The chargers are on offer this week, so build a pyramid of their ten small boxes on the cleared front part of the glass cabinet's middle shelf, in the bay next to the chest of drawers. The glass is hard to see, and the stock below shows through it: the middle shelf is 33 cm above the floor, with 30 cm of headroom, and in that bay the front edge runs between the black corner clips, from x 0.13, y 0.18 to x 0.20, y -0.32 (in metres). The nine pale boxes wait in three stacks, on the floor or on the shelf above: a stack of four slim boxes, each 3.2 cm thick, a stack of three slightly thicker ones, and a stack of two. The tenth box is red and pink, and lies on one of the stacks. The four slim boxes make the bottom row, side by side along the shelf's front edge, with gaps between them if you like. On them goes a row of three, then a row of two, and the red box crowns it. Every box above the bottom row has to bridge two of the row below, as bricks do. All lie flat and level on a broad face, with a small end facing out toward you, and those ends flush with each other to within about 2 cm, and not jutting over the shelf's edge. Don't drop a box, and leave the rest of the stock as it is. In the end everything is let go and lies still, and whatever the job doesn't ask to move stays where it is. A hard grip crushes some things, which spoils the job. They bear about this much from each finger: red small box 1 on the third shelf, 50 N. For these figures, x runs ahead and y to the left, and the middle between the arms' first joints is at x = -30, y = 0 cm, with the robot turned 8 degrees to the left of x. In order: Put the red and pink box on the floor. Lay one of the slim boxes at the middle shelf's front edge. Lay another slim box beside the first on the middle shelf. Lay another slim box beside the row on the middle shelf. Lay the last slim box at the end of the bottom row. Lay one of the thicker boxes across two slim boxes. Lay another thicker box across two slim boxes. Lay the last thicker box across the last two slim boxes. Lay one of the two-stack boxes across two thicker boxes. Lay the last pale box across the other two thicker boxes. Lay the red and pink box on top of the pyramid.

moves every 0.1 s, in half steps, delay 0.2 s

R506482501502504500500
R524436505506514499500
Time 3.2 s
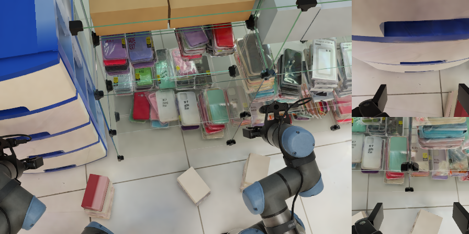C568 R582779354494588548599498516088 L386782323493589545599500516087

R552372506512526499500
R577320499518536498500
R594292485522544499500
R602286470524546499500
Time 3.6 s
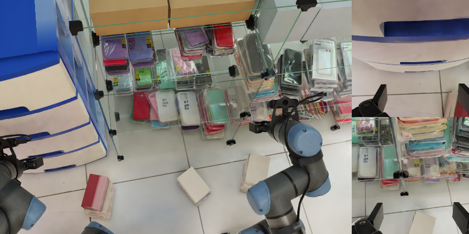C568 R588764355500585552600497505088 L386782323493589545599500516087

R600306460522542501500
R586344456520534502500
R556402469514522502500
R526456485506512501500
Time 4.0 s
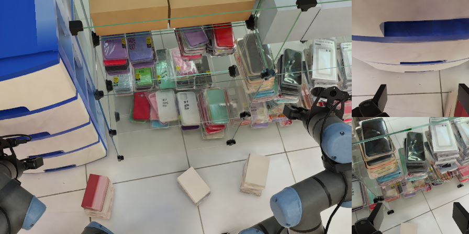C568 R606728349516577562597498478088 L386782323493589545599500516087

R506490497
hold
hold
hold
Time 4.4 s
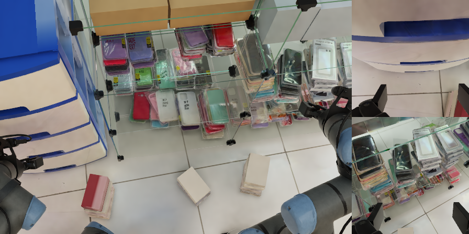C568 R611719346520574564595500470088 L386782323493589545599500516087

L512512501498502500500
L542546501492508497500
L585592498487516494500
L623634487481524494500
L649660472476528497500
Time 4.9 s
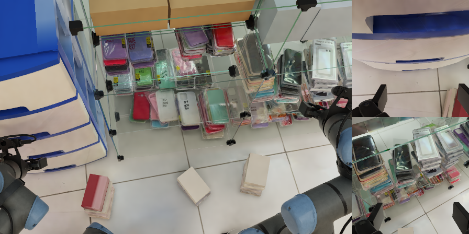C568 R611719346520574564595500470088 L391787324495590543599500513087

L655672451472530499500
L647668434473530503500
L626648425475528505500
L595618431481522506500
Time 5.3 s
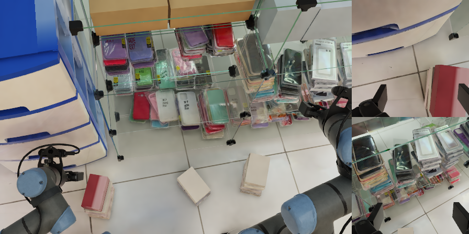C568 R611719346520574564595500470088 L417816318503596528600498496087

L558574451487514504500
L523534477496506501500
L507508495
hold
